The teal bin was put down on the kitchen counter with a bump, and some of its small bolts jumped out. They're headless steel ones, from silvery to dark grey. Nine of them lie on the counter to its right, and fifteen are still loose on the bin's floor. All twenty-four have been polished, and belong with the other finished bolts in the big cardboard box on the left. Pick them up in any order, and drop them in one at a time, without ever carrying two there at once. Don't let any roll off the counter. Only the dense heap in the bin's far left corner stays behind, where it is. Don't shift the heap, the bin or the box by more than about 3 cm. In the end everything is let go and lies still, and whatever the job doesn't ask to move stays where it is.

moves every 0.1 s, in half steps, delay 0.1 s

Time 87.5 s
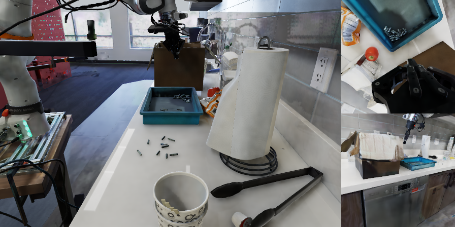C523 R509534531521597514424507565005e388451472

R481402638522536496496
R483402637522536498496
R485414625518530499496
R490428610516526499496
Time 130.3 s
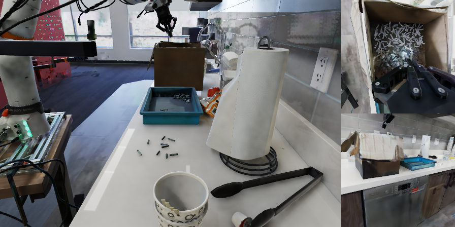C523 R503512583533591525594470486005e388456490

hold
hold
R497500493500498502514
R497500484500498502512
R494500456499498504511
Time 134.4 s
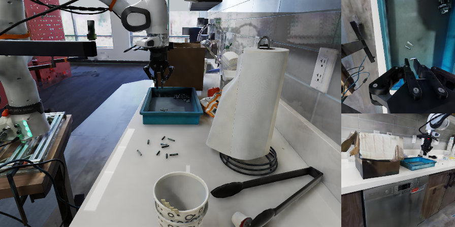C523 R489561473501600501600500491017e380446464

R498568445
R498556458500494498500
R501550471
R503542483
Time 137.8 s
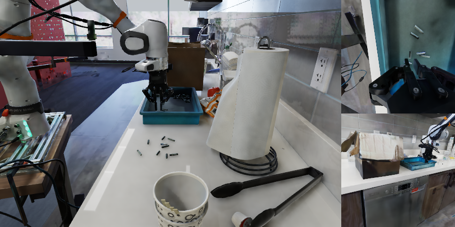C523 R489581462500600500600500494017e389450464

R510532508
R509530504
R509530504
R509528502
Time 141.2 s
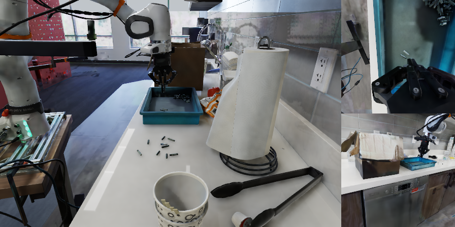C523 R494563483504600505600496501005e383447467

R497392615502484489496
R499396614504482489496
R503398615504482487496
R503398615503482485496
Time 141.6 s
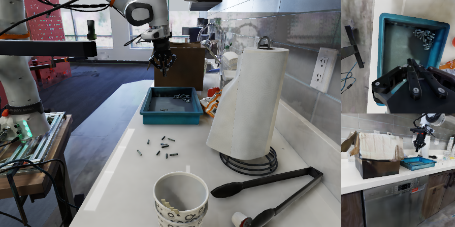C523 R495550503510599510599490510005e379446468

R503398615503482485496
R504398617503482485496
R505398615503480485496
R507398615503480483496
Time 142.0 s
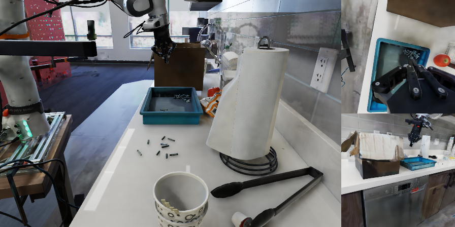C523 R497538523516598515596481519005e377445471

R509400614503482483496
R514402615501482484496
R515416603499486486496
R519428590499488486496
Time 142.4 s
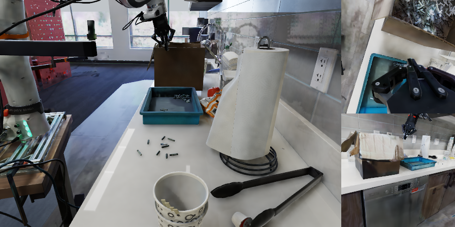C523 R497525542522595521592472528005e377446474

R521438579498490488496
R519456547497494493496
R520462551497494493496
R519462557496494491496
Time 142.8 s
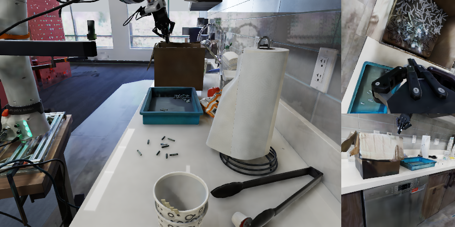C523 R498517555526594524588467533005e379447477

R517462568498494490496
R517466580498494490496
R517470578498494490496
R519476570499496492496
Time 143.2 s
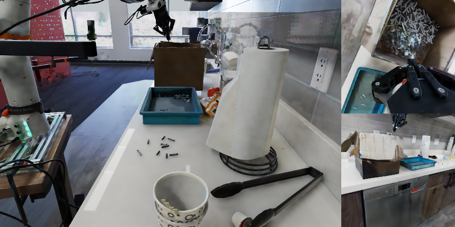C523 R499514567528592526585463537005e382450481

R521478555499498492496
R520480543497498494496
R518480533497500494496
R517480525497500494496
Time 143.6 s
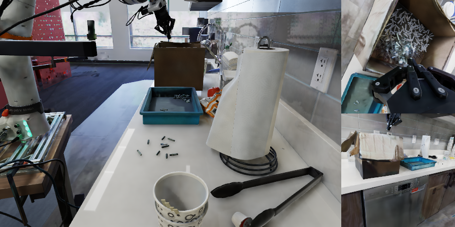C523 R500514577530592527583461540005e385453485

R514482520
R511482514
R510482510
R510480510497502496496
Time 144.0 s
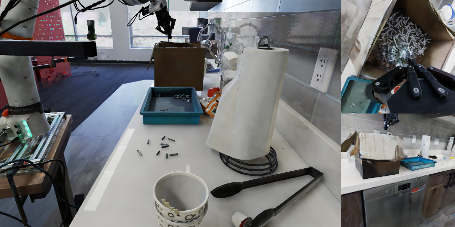C523 R501514581531591527582460540005e387455488

R510480510
R509480504
R508482499
R507482493
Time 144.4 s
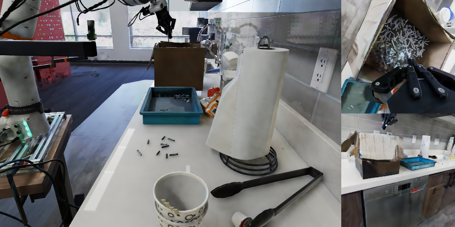C523 R502514584531591528582459541005e388456489

R506482491
R504484491
R503488493
R501494494
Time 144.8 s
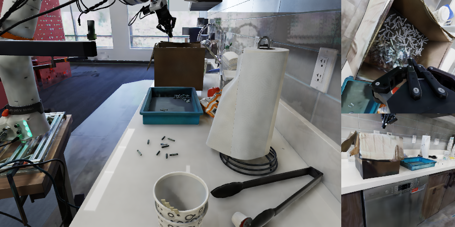C523 R502512584532591526582459540005e388456490

R501500494
R499502496
hold
hold
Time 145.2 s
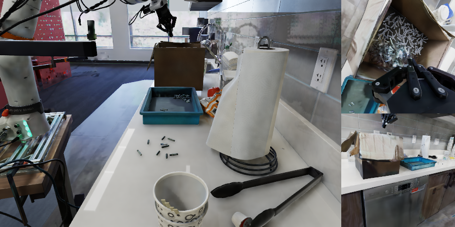C523 R503511583533591526582459540005e389456489

hold
hold
hold
hold
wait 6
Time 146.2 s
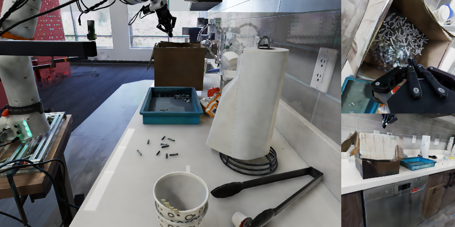C523 R503512583532591526582459540005e389456489

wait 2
R499498492498496498521
R497498484496492499521
R495498454494488501519
R490498427492486501510
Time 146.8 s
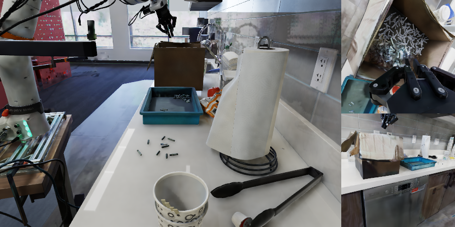C523 R503512583532591526582460541021e388456489

R486502403491486504500
R476504395491486506500
R471506398493486505500
R465516403493484507500
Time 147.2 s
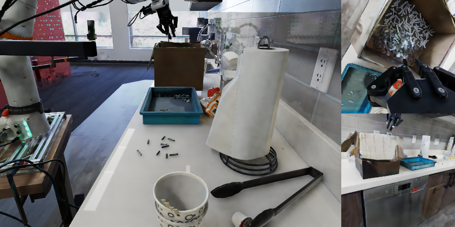C523 R504513570531592522579462548026e386453484

R466526405493484507500
R469532408495484505500
R471538412495482505500
R476542413495482505500
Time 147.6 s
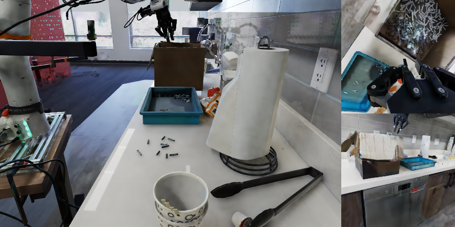C523 R501517556527594519577467555026e382449479

R479542419496482503500
R483542420496482503500
R485542419496482501500
R487540421498482500500
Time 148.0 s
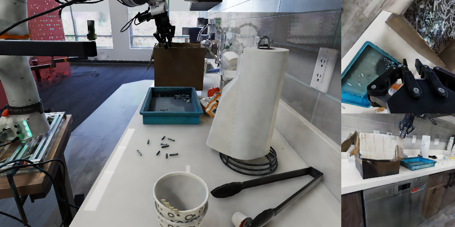C523 R499525543522596516573473562026e379447475

R487540421498482500500
R487540421498480502500
R488538423498482502500
R490538425498480502500
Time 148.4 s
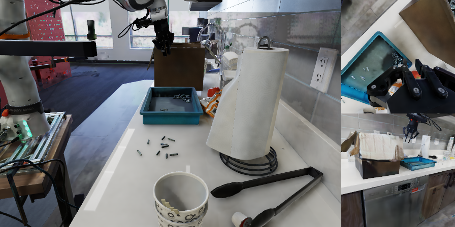C523 R497533530518597513568478570026e378446472

R492538424498480500500
R492538426498480500500
R494538424498482500500
R494538424498482500500
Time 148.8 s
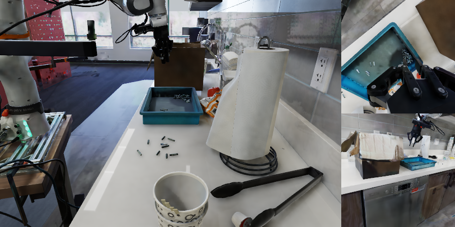C523 R495540518514598510562483576026e377445470

R494536426498482500500
R494536426498480500500
R496538423498480500500
R496536425498482500500
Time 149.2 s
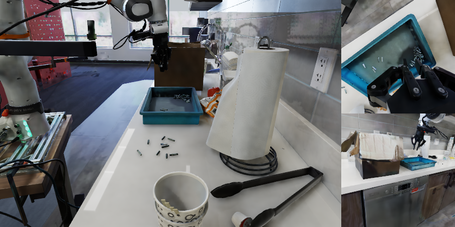C523 R494548506510599507556488582026e377445468

R498538423498482500500
R500538423498482500500
R500538425498482500500
R504542424498482500500
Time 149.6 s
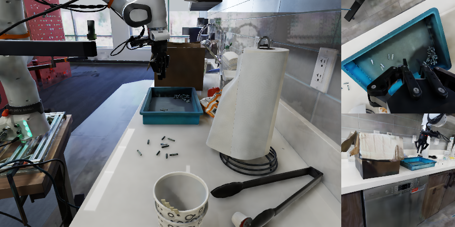C523 R491555493506600505549493587026e378445466

R506544424498482500500
R508546425498484500500
R510552425498484500500
R512554424498484500500
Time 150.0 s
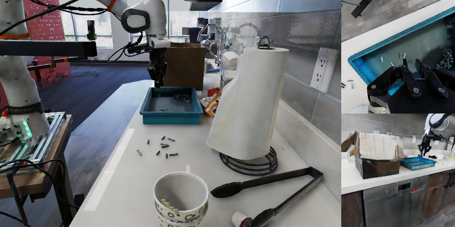C523 R489561481503600503543496590026e379445464

R514556424498484498500
R515560426498486498500
R515562426498486498500
R515562430498488498500
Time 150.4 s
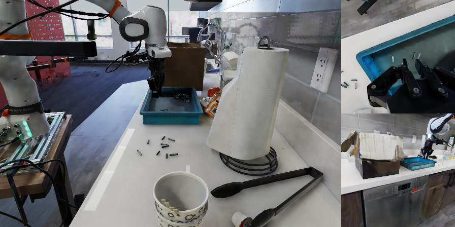C523 R487569470500600502537498593026e382447463

R519544450498490498500
R521542461499492496500
R523540471499492496500
R521540474499492496500
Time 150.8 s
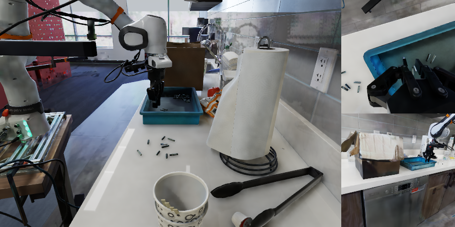C523 R487577462498600500533500594026e386448462

R522540476499494496500
R522534478499494496500
R521528484499496496500
R522524490501496494500
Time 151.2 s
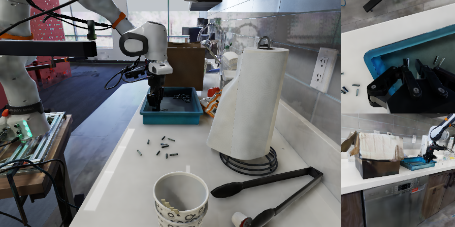C523 R486582460497600500531501595026e389450462

R523520494501498494500
R523518494501498494500
R523518494
R524518496
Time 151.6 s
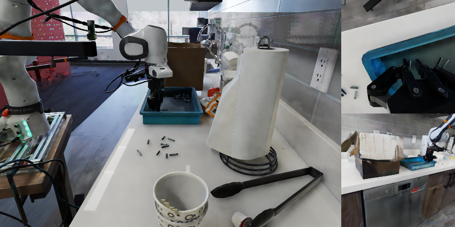C523 R486585459498600499531501595026e391451462

R524516496
R522512496
R522508496
R522504496
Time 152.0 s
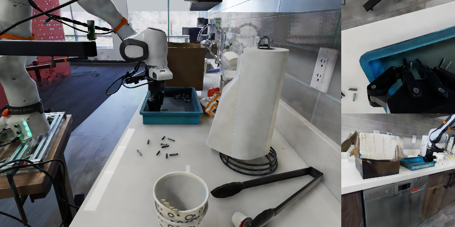C523 R486587459497600499531502595026e392452462

R522502496
R522502496
R520502496
R514502497
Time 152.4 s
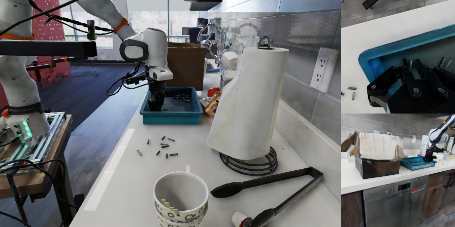C523 R488587459499600499530501595026e392452462

R512502498
R508502500
R508502500
R504502501
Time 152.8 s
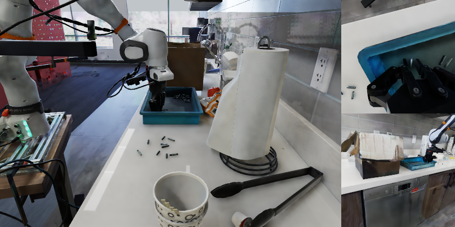C523 R489588458500600500530500595026e393452462

hold
hold
hold
hold
R498502500500500502474
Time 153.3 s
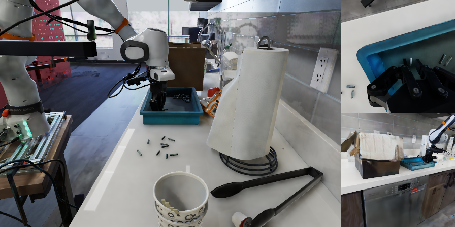C523 R489588458500600500530500595026e393452462

R498500500500500502474
R498502502500500502478
R497500505500500502488
R495476505500500502495
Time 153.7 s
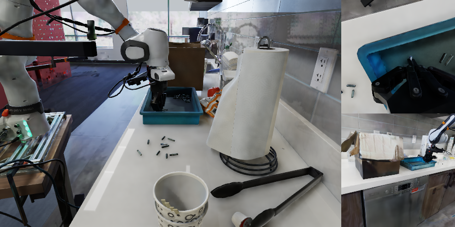C523 R490587458501600500530500595005e393453462

R493458507
R495422527
R494390546502500500496
R494366578
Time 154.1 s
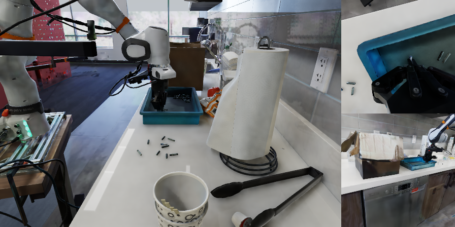C523 R491585459501600500530500595005e392452462

R491356601504502497496
R488362620505502495496
R487372627505502493496
R487384627505504493496
